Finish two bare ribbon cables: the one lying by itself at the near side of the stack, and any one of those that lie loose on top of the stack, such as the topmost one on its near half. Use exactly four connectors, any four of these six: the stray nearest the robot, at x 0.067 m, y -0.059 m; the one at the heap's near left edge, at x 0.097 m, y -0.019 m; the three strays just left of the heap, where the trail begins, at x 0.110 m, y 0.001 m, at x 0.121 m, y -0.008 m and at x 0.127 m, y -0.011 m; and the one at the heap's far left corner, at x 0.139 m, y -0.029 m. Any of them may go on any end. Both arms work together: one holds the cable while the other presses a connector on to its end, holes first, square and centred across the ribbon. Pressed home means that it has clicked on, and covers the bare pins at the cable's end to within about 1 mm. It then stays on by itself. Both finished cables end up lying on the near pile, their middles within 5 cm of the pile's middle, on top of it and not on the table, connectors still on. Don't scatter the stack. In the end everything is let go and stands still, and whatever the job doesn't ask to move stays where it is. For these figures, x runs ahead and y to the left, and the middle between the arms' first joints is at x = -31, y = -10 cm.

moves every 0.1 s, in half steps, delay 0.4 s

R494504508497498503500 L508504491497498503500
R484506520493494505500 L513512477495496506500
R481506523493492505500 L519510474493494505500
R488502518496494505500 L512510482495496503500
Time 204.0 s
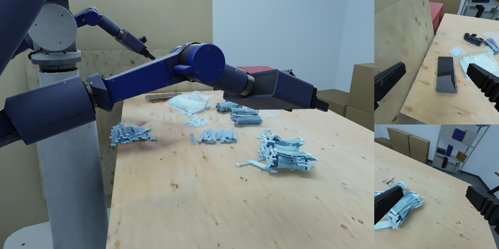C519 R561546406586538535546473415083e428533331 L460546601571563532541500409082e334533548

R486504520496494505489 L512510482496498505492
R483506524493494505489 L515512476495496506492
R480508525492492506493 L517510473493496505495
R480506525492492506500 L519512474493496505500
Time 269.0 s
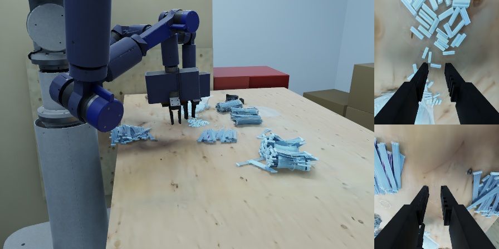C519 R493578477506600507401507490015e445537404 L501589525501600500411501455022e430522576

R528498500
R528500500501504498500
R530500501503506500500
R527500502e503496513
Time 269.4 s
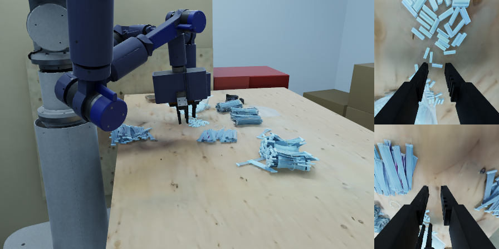C519 R498578478508599508401509493015e447537404 L501590525501600500410501456022e430522576

R524502499501504498500e501496511
R518504500
R518504500
R517504498
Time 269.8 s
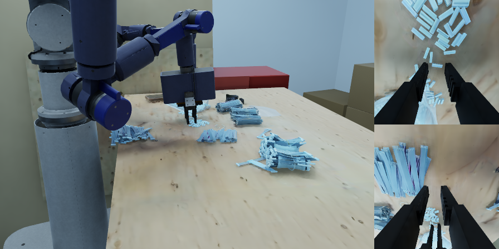C519 R504578478509599509400509497015e449536406 L501590525501600500410501456022e430522576

R515504497
R514504499
R513504500500502500500
R511504499
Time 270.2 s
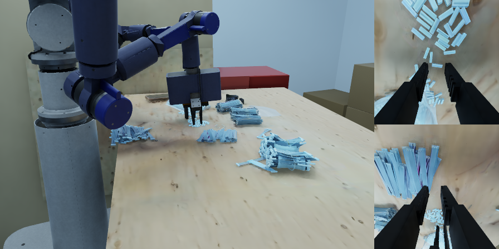C519 R508579477510599509400510498015e450536407 L501589525501600500410501456022e430522576

R510502498
R511502499
R508502499
R504504498
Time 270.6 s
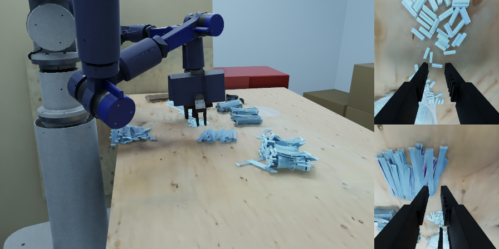C519 R510580477510599509400510499015e451536407 L501590525501600500410501456022e430522576

R501504498
R500506497
R500506497
R501506496
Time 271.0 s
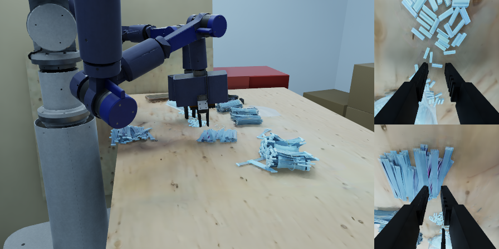C519 R512580477510599509400510499015e452536407 L501589525501600500410501456022e430522576

R501506496
R500506497
hold
R501504498
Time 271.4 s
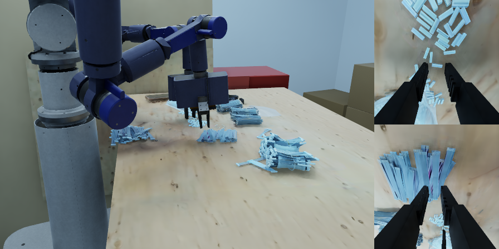C519 R512581476510599509401510499015e452536406 L501589525501600500410501456022e430522576

R501504498
R500506497
R500506497
hold
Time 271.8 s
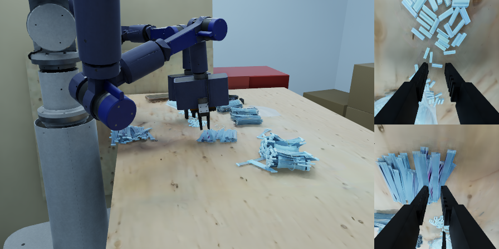C519 R512582476510599509401510499015e452537406 L501590525501600500410501456022e430522576

hold
hold
hold
R500502500501502498500
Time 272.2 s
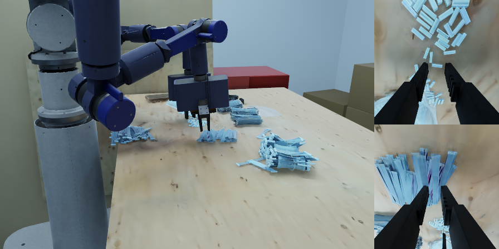C519 R512583476510599509401510499015e451537405 L501590525501600500410501456022e430522576

R499506502
R498508499
R501506498
R500506497
R500506497
R501506496
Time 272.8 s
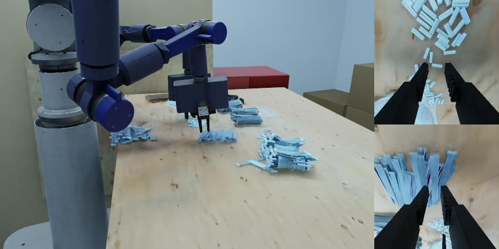C519 R512584476511599510401511499015e451537404 L501589525501600500410501456022e430522576

R503506497
R501506498
R501506498
R501504498
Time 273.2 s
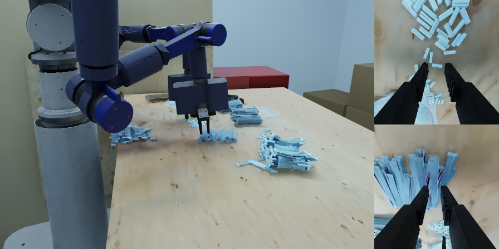C519 R512585475511599510401511499015e451537404 L501590525501600500410501456022e430522576

R500504497
R500506497
R501506496
R503506497
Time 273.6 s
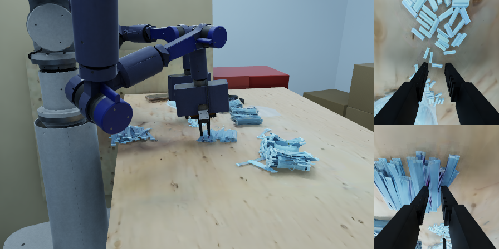C519 R512586475511599510401511499015e451537403 L501590525501600500410501456022e430522576

R500500500
R500500500
R501500498
R500498500
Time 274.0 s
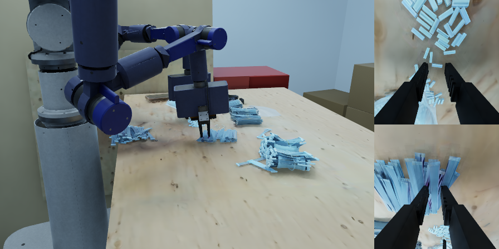C519 R512587474511599510401511500015e450538403 L501590525501600500410501456022e430522576

R498496499
hold
hold
hold
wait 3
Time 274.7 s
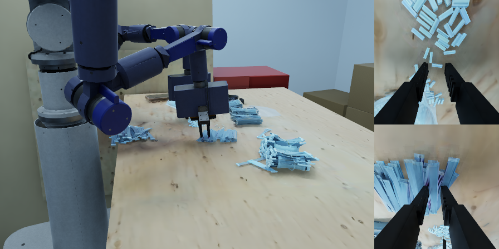C519 R512587474510599510401510500015e450538402 L501590525501600500410501456022e430522576

R500500500500500500492 L500500500500500500486
R500500500500500500492 L500500500500500500486
L500500500500500500494
hold
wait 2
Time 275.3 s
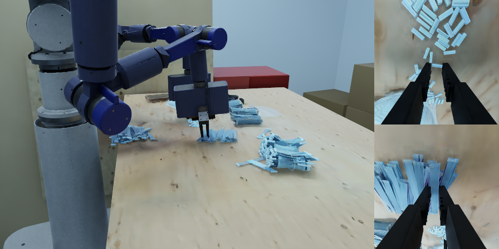C519 R512587474510599510401510500008e450538402 L501590525501600500410501456012e430522576

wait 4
R500490500 L500494500
R499476502 L500490500
R499472502502500501500 L500488500
R502478501 L500490500
R498472506516496503500 L500480490493502496500
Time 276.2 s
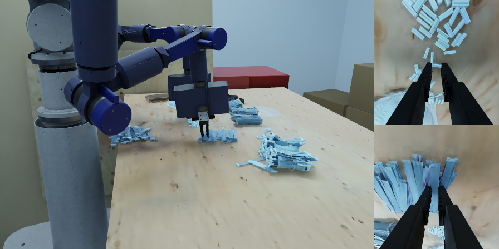C519 R512586473510599510401510500008e451538403 L501589525501600500410501456012e430522576

R493460512529494506500 L500470484482504493500
R490464512533494507500 L498470480475504493500
R491466514535494508500 L499474479474504491500
R491468511535496508500 L498476477474504491500
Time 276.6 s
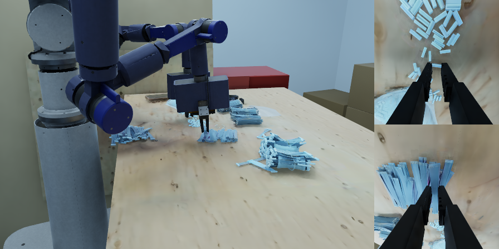C519 R512580475509598515400510499008e450538402 L501586524502600498410501457012e429523577

R491468511535496508500e467504486 L498476477474504491500
R490468512535494508500e468502489 L498476477474504491500
R490468512535494508500 L497476479474502491500
R490468512535494508500 L497476479474502491500
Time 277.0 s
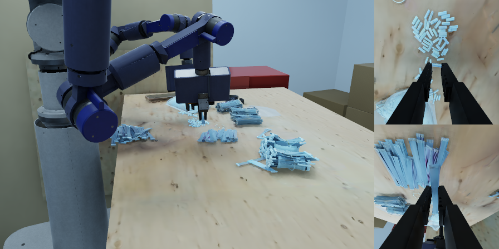C519 R510572478502590543400504496008e445539398 L501579519509597476408499461012e423525583

R491468511535496508500 L497478479474504491500
R491468511535496508500 L498478477474502491500
R491468511533494507500 L498476477474502491500
R493466512536494506500 L498476477472502490500
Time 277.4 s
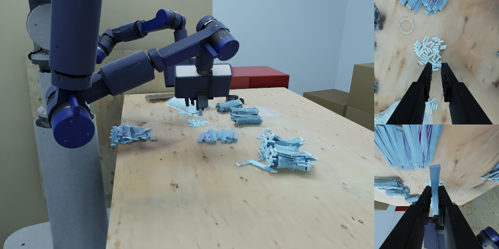C519 R508564481494576565400500491008e440540395 L501573514515589457407498464012e416528586

R493466512535494508500 L497476479472502490500e459520493
R490466512535494508500 L497478479474502491500e462520490
R490466512535494508500 L496478476474500491500
R491466511535496508500 L498476477472500490500
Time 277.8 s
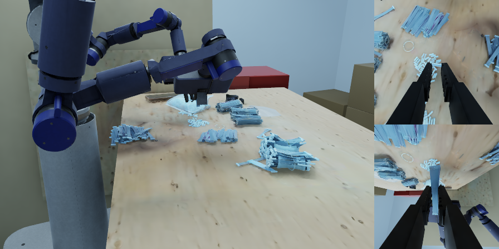C519 R506558484489558581401499487008e437540393 L501569510519579442406498467012e410530587

R491466511535494508500 L497476479472502490500
R493466512535494508500 L497476479474502491500
R493466512535494508500 L497478479474500491500
R491464511535494508500 L498478477474500491500
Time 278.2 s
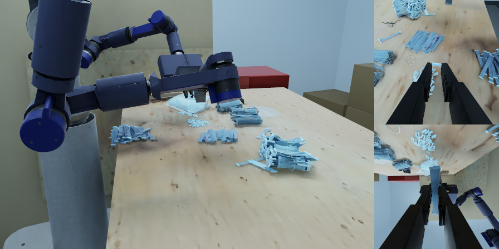C519 R504551486482535592402498482008e436540393 L500563505524564427405500468012e402534585

R491464511535494508500 L498476477472500493500
R491464511535494508500 L498474477471500492500
R493464512535494508500 L498476477471500492500
R493464512536494509500 L498474477472500493500
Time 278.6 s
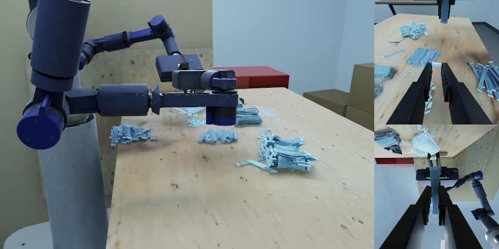C519 R502543488477509597403498477008e435540395 L500559501527547416405501470012e397536582

R491464511536494509500 L498470477474500491500
R495478506520496504500 L499476486484500494500
R500494503 L499484494
L500488497
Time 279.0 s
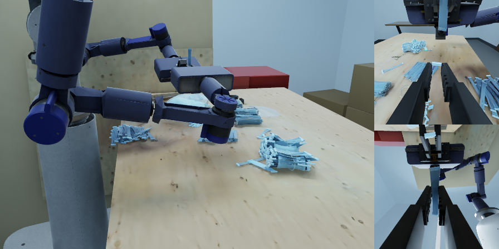C519 R500535491472479594404499471008e437538400 L499552496529525408405501470012e393539577

L500490497
L501490498
L501490498497500500500
L500492497e499502489
